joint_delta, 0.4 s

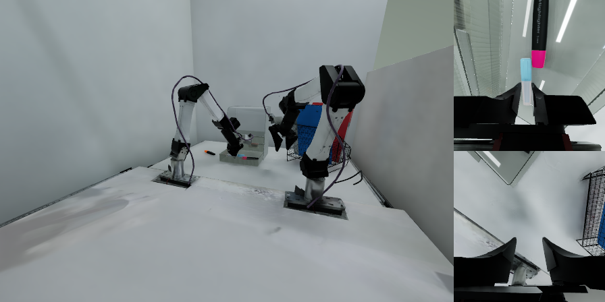R joints 26 71 53 -45 -7 -13, 224 -162 147, 32 32 -89, 70 -71 0, 59. L joints -22 104 53 -5 7 53, 364 127 33, 43 -37 -82, -90 -22 -37, 21. Camera -700 -224 399, 89 34 -29, 36 -93 0

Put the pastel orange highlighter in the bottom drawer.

R500500500500500500501 L500500499502500501515
